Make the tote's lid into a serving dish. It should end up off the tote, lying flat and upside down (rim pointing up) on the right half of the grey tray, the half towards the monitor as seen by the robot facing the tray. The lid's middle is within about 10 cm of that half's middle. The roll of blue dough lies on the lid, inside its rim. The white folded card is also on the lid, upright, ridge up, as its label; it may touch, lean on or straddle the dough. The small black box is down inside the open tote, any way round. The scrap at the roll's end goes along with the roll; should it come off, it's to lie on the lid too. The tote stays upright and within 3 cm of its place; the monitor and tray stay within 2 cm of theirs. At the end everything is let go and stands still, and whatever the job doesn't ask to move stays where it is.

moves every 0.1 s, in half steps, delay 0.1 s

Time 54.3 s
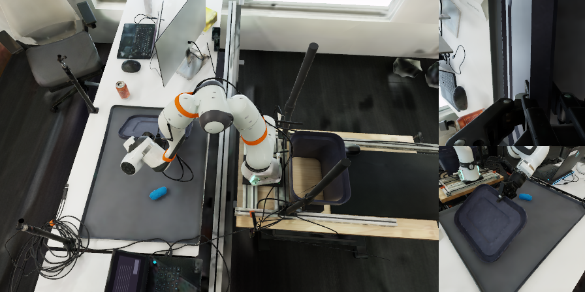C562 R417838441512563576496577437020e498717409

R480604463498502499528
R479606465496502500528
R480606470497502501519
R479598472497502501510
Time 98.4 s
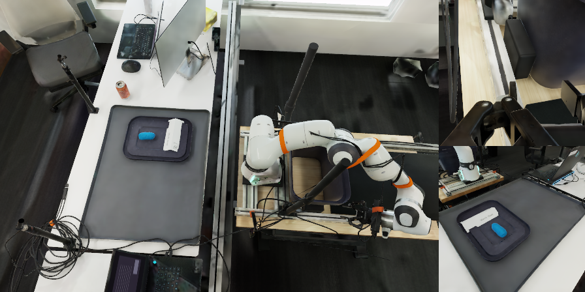C562 R657848342423554533529485594051e631758386

R427556530499500550500
R438552527496500542500
R451542520496500530500
R466524515494500518500
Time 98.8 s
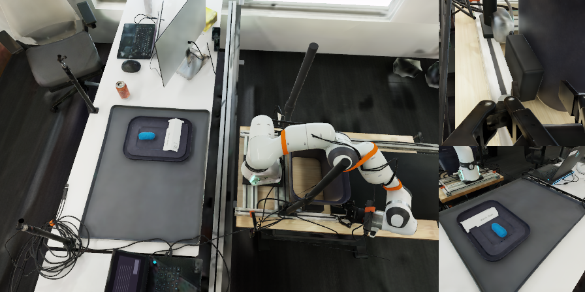C562 R647856346414538533531489594049e633765386

R475508515494500510500
R477498516496502507500
R475498515495502504500
R473498514
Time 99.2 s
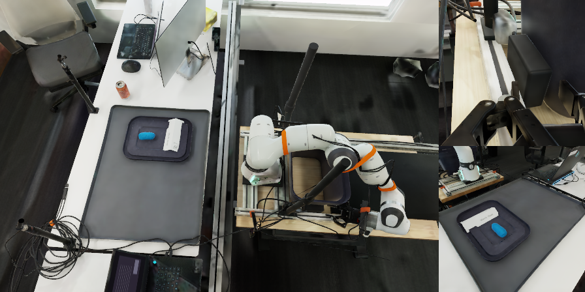C562 R643859346412534532531491595049e633769387

R472496512
R471494513
R470492515
R470492515
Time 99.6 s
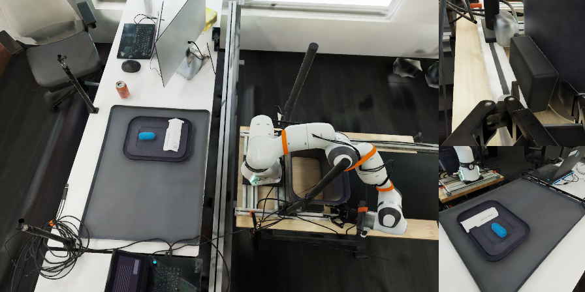C562 R640860346411533532531492595049e633768388

R469492517
R475492515
R473492514
R471492513
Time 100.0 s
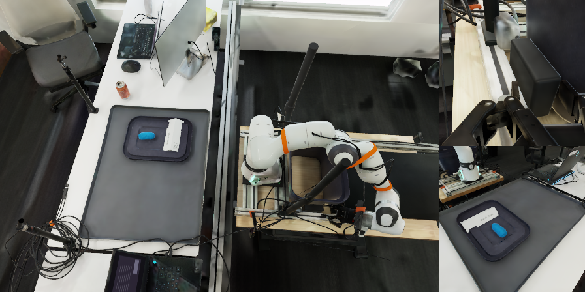C562 R638860347412534532532493595049e633765390

R474492513
R479492513
R484492512
R487492511
